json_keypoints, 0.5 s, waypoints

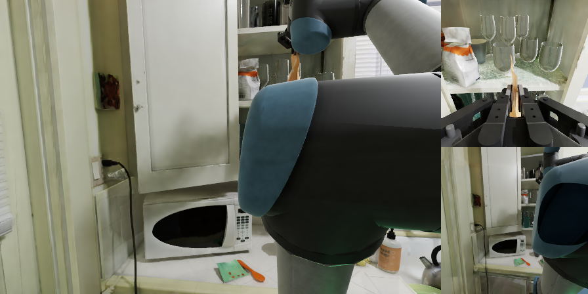R 191 368 804, 67 69 -29, 72 -69 2, 8. Camera -415 -144 577, 52 85 -11, 85 -52 -2
{"arm": {"points": [111.0, 285.7, 839.1, 180.9, 377.7, 803.9, 201.0, 358.6, 804.5]}}

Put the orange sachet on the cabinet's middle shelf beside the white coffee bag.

{"arm": {"points": [75.9, 320.2, 884.4, 153.7, 407.7, 856.1, 167.8, 394.0, 859.4]}}
